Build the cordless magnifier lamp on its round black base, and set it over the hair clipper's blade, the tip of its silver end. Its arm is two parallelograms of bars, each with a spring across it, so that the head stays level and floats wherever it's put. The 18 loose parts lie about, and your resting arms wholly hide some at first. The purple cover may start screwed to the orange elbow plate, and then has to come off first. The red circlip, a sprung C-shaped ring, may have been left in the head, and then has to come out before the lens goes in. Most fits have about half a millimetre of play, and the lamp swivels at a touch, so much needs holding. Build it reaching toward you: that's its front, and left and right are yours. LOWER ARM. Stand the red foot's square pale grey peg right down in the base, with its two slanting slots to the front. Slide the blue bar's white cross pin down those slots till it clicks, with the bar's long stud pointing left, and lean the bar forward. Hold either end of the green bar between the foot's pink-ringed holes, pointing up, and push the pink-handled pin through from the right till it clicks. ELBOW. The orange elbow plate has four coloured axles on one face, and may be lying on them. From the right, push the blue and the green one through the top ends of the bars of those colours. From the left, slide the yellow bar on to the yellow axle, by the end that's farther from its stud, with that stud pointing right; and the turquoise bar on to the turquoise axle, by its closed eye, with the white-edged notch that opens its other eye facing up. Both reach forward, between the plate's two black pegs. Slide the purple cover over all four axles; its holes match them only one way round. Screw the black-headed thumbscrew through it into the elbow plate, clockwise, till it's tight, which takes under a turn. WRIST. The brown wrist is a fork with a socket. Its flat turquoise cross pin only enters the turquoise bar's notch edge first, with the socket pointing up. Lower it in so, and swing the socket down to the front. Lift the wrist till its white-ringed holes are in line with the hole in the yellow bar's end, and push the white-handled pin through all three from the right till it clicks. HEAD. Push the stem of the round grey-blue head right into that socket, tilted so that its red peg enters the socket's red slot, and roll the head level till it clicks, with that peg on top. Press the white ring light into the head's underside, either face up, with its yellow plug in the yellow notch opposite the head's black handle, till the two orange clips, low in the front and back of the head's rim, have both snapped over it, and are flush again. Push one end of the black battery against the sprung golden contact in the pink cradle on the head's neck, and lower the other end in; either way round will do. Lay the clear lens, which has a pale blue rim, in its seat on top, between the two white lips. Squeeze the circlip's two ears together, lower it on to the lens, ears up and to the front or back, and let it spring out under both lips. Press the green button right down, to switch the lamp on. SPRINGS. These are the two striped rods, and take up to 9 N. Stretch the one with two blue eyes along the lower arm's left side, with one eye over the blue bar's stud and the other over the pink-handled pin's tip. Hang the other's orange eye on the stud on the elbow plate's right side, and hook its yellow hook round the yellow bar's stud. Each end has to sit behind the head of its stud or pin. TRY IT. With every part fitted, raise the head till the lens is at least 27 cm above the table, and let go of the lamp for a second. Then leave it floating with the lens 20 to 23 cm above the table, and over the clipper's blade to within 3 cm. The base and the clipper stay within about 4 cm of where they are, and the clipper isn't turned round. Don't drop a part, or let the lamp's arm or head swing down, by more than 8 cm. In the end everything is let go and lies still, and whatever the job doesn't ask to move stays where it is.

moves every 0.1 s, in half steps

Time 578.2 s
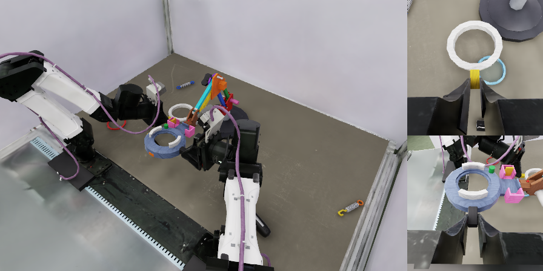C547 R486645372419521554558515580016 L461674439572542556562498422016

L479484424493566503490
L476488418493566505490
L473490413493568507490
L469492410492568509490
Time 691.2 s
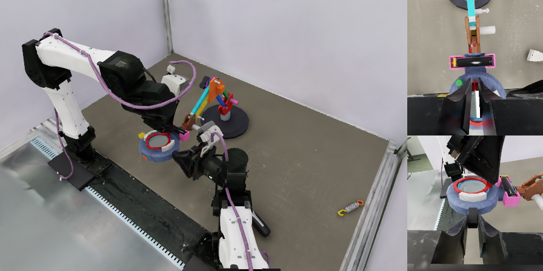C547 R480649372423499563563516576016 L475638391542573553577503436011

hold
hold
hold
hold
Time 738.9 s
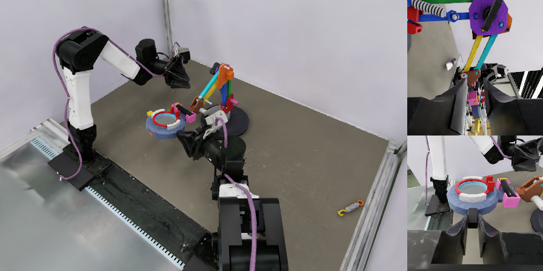C547 R483643388431490572570517569016 L484640449591499460493401486029

L511488457539502461500
L515492458537500460500
L515504475522496474500
L522512482512494482500
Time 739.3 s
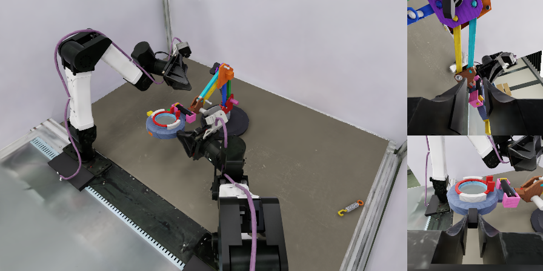C547 R483643388431490572570517569016 L485635441588492453474409467029

L528514493502490490500
L533516497500488492500
L535518501497488493500
L533518507497486495500
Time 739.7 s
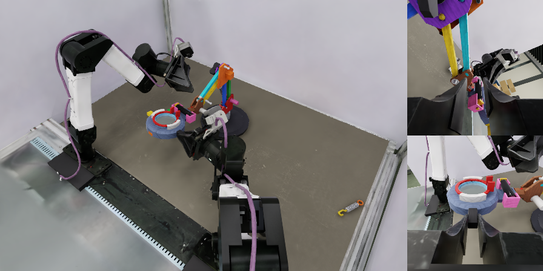C547 R483643388431490572570517569016 L487635437586490450469412464029

L533518511497484495500
L534518511497484495500
L534518511495484497500
L532518513495486497500
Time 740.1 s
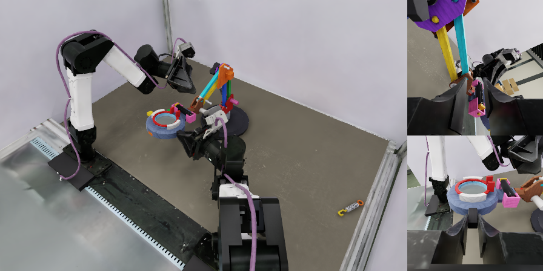C547 R483643388431490572570517569016 L488634435586488450466414462029

L529518518494484501500
L524518521492484500500
L524518523491484502500
L522518523491486502500
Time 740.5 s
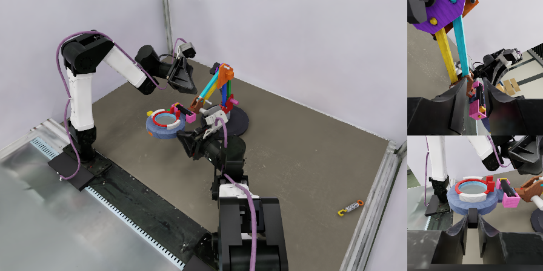C547 R483643388431490572570517569016 L489634434586488450465415461029

L520518522491486502500
L520518522491486502500
L520518520491488502500
L515514517491490502500
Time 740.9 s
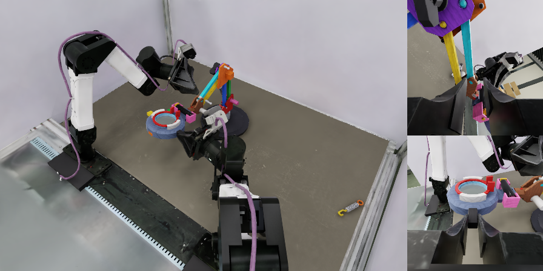C547 R483643388431490572570517569016 L491636436588487454467414462029

L510508510493494503500
L503500505
L500496500
L498496498
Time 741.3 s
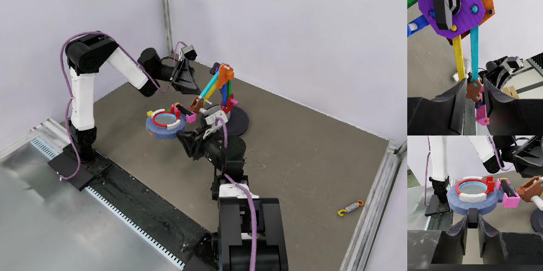C547 R483643388431490572570517569016 L492637437589487456469412463029

L496496497
L496496497
L496496497
L496496497
L496496497
L498496498
L498498498
L510496492502502498500
L519496488
L527496485
L529496489
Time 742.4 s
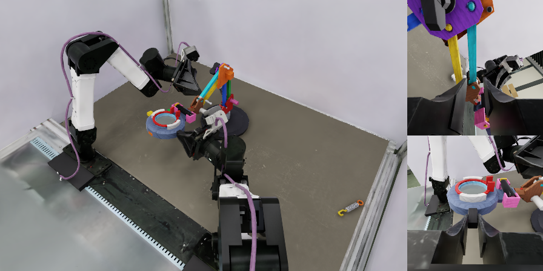C547 R483643388431490572570517569016 L494636434587487453468412464029

L527498497503496496500
L526500501503494496500
L526502503503494496500
L528502502
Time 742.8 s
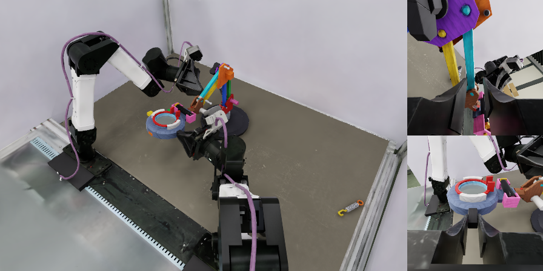C547 R483643388431490572570517569016 L496635433587487453467413463029

L526504503
L521508506
L517510508
L514510509
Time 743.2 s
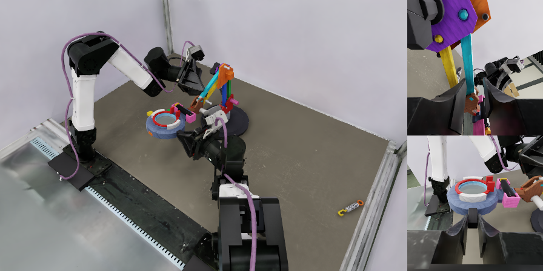C547 R483643388431490572570517569016 L498635432587486453467413463029

L512510511
L513510509
L511510508
L509510508
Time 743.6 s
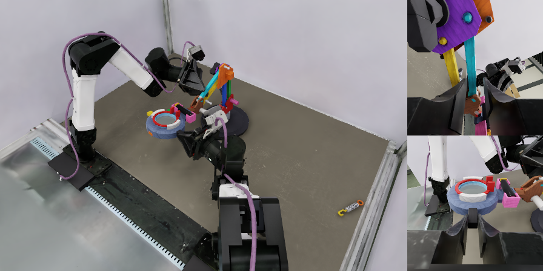C547 R483643388431490572570517569016 L499636433588486454467413462029

L505506505
L504502503
hold
hold
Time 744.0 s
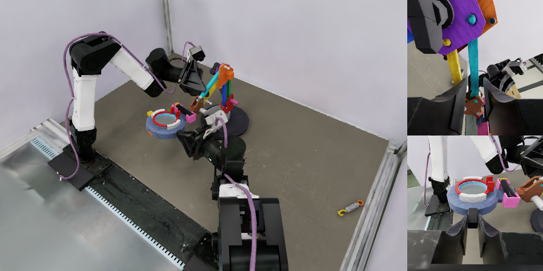C547 R483643388431490572570517569016 L499636434588486455467414462029

hold
hold
L500500500500500502472
L500500500500500502472
L498500500500500500482
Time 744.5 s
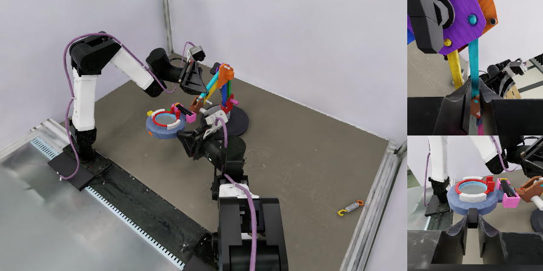C547 R483643388431490572570517569016 L499636434588487455468414462012

L498500500500500500490
L498500500500500500490
L498500500500500500490
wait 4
R500500500500500500518
R500500500500500500518
R500500500500500500517
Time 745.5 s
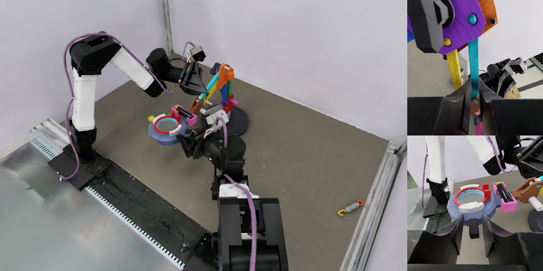C547 R484643388433489574572517567032 L499636433588487454467414462012

R495504495
R491504492498494498500
R491506492498492498500
R491506492498492498500
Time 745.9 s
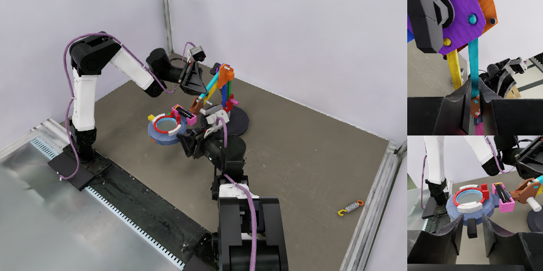C547 R484643389434489574572517567033 L499636433588487454467414462012

R491506492498494500500
R495504495
R496504497
R498504498
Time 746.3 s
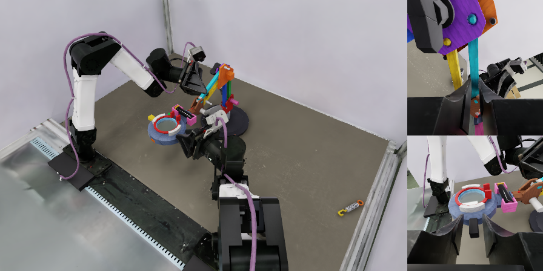C547 R483643388432489573571517569033 L499636433588487454467414462012

R498504498
R498504500
R500504500
R500504500
R500504500
hold
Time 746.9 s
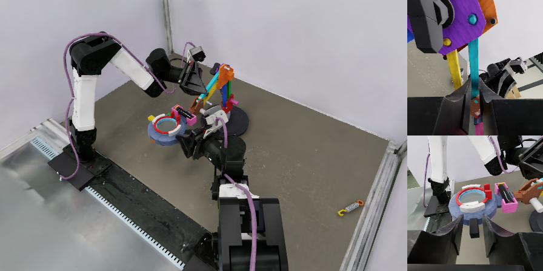C547 R483643388432489572571517569033 L499636433588487454467414462012

R500504500
R502504500
R502504500
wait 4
R518504479498500500500
R539506459
R563516450490508498500
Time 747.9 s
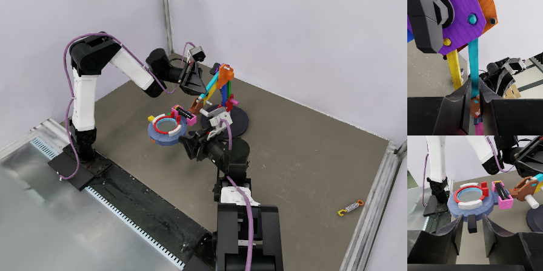C547 R489642385435488575573515566033 L499636433588487455467414462012

R573526450484512499500
R557536461478508500500
R559552469467512503500
R562562474460516506500
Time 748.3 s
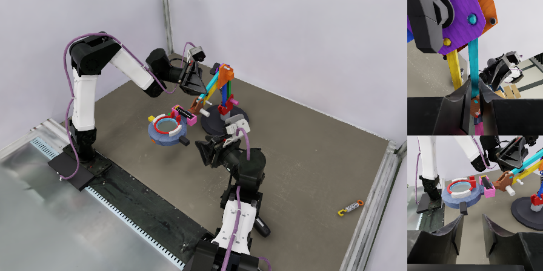C547 R500643381441492581579516559033 L499636433588487455467414462012

R558556477464518507500
R562552478464520507500
R564546478466522505500
R558540483471520504500
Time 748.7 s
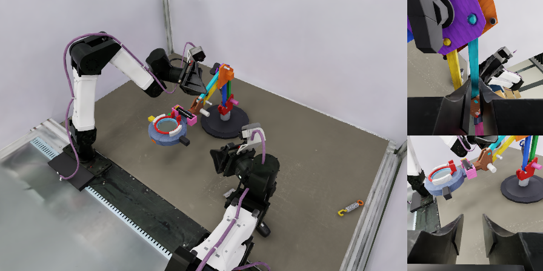C547 R511650378454504589586527543033 L499636433588487455467414462012

R567528483473522503500
R567524481473520501500
R558520483478518500500
R565524481476520499500
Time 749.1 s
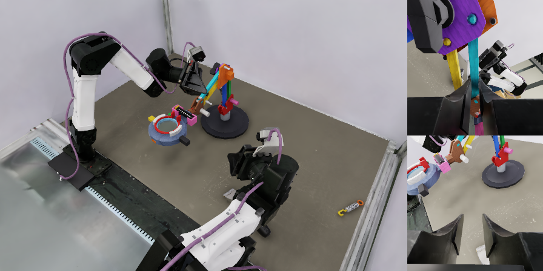C547 R523653375468514594591533526033 L499636433588487455467414462012

R562530478473520501500
R557522481478518500500
R563522480478520500500
R566526479476522499500
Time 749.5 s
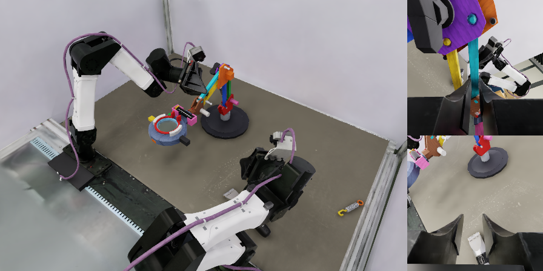C547 R533658373479525595592537511033 L499636433588487455467414462012

R563520482478522498500
R571520482476524497500
R575522481476526497500
R569518481478524496500
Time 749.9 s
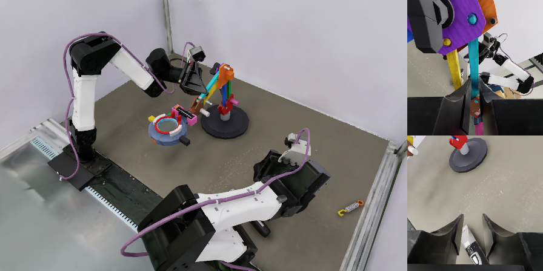C547 R544662370491536593592539494033 L499636433588487455467414462012

R577518481476526495500
R578520479475526495500
R573510482479524494500
R579512481477526493500
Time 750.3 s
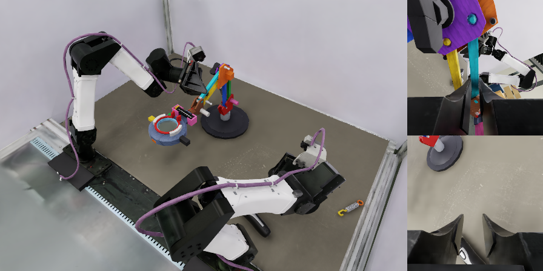C547 R554666367503546589589538477033 L499636433588487455467414462012

R584516480475528495500
R575512481476526495500
R584514480476528495500
R586514477475530495500
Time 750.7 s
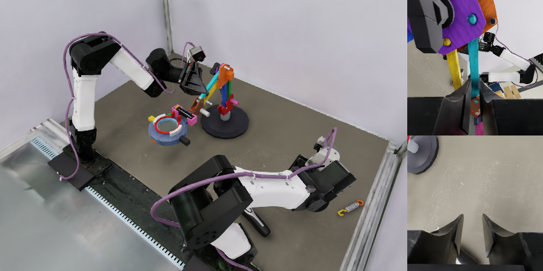C547 R565670365513556581586535462033 L499636433588487455467413462012

R579510481478528496500
R588510479476530495500
R592508478477534493500
R588504481479530494500
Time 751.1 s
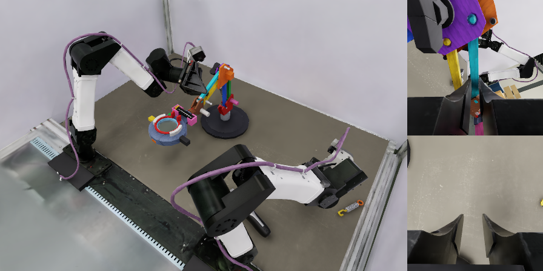C547 R575675362523566571579530447033 L499636433588487455467413462012

R593506482479532494500
R598506481477534493500
R587502485479528492500
R593502482479532492500
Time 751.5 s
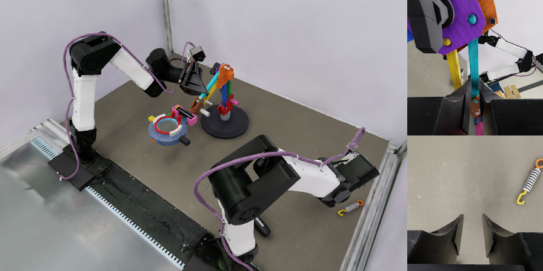C547 R586678359531574559571524433033 L499636433588487455467413462012

R596504481477532491500
R589500483479530492500
R589504481479530492500
R584502480479530492500
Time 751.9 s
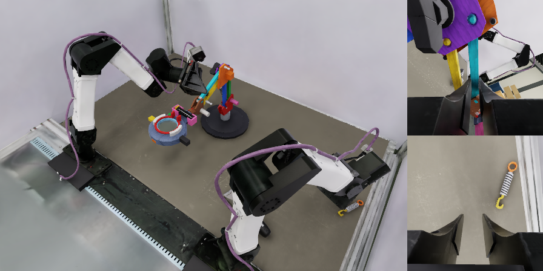C547 R597681356539580546561515422033 L499636433588487455467413462012

R581500482479530492500
R566496487483524492500
R556494487487520493500
R547492487489518494500
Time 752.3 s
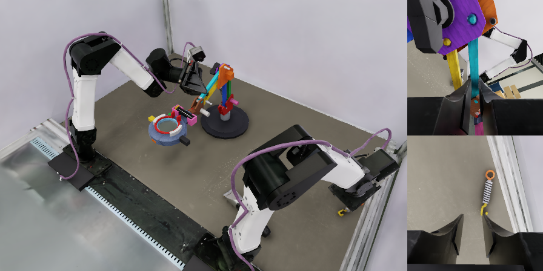C547 R605683354544583535552508415033 L499636433588487455467413462012

R543492490489516496500
R538494491491514496500
R532494492490512498500
R528494493492510498500
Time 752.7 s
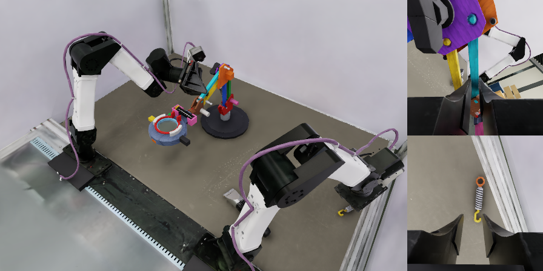C547 R610684353547584528547503412033 L499636433588487455467413462012

R526494493492510498500
R526494495492508498500
R521492496494508499500
R517490497496504499500
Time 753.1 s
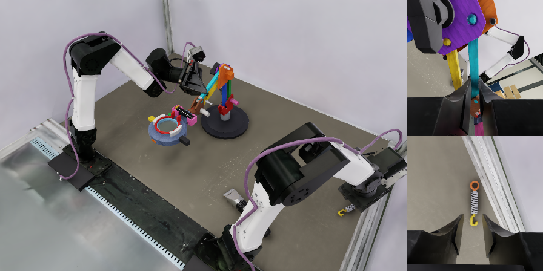C547 R613685352548584525544502410033 L499636433588487455467413462012

R511488498
R508488500
R508488500
R508488500
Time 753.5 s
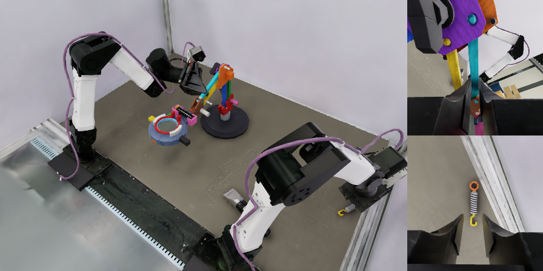C547 R613685352548584525544501410033 L499636433588487455467413462012

R506490499
R502494498
R498500498
hold
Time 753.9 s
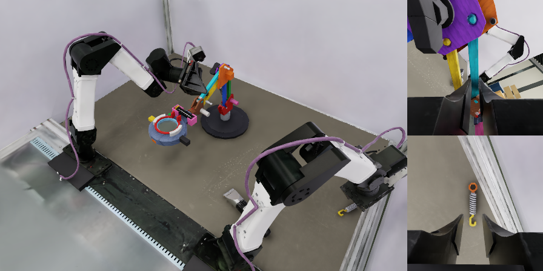C547 R613684352548584524543501410033 L499636433588487455467413462012

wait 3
R504516503
R507530506
R507540506500502498500
R507542506
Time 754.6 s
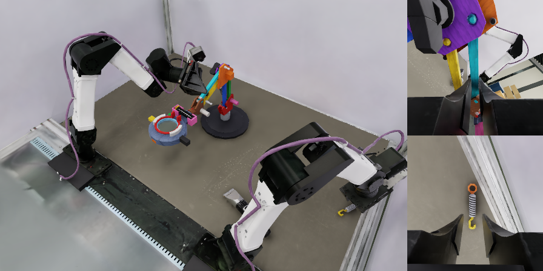C547 R614687352548585523543500410033 L499636433588487455467413462012

R505530505
R499530506
R497532505
R493536505
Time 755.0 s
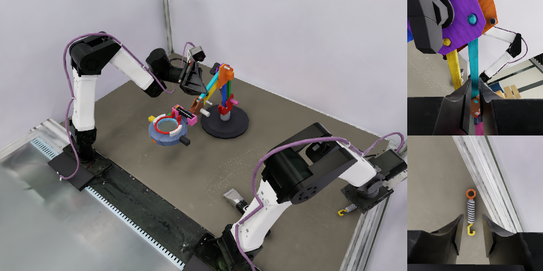C547 R616689353550584523542500409033 L499636433588487455467413462012

R491534504
R489534504
R491532504
R491532504
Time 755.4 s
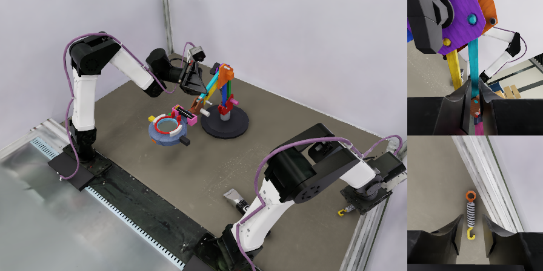C547 R617691353550584523542500409033 L499636433588487455467413462012

R489528502
R487524502
R487520502
R487518502
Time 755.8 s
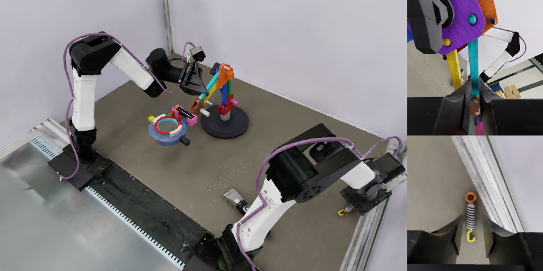C547 R617692353550584523542500409033 L499636433588487455467413462012

R485520501
R485520501
R485518501
R493508503
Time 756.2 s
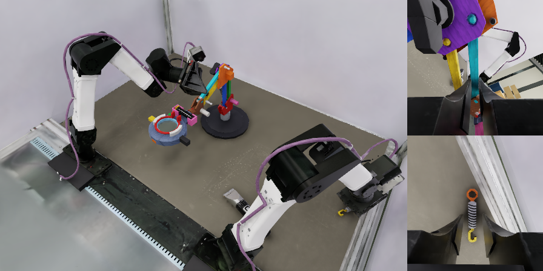C547 R615694353549584523543500410033 L499636433588487455467413462012

hold
hold
hold
hold
hold
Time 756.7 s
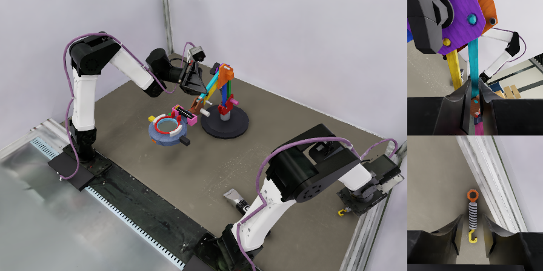C547 R615694353549584523543500410033 L499636433588487455467413462012

R500500498500500502467
R502498498500502502467
R491474502500502502478
R482452507500500502489
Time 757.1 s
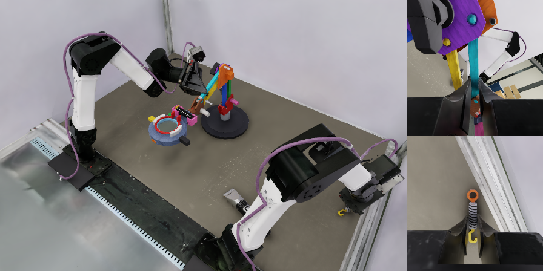C547 R615694353549584523542500409012 L499636433588487455467413462012

R463432519505498507489 L496496497495502505490
R447414530512496511489 L495492495490502508490
R452406535517498508490 L493490493487502512490
R448406545523498509490 L492488490483502515490
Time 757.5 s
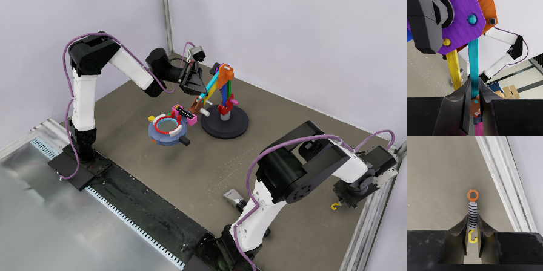C547 R608688356545586525543504410012 L499636433588487455468413463012

R441414549528496514490 L490486490480502516490
R434422554529494518490 L488484489478502518490
R429424557532494521490 L486482489476502520490
R427422559534494521490 L484482487475502522490
